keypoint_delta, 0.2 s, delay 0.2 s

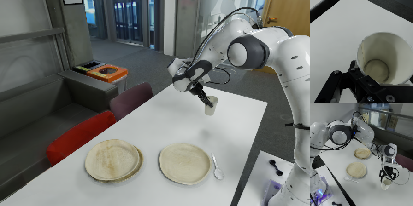R 325 582 974, 71 70 -2, -1 -2 -100, 73. Camera 727, 0 51 86, 100 0 0

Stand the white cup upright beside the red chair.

R464494453512500481483503474
